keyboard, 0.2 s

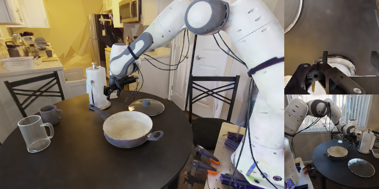R -191 391 831, -22 96 14, -66 -4 -75, 75. Camera 527, 0 41 91, 100 1 0

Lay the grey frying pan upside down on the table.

> a19 f1 s8 i1 q1 j1
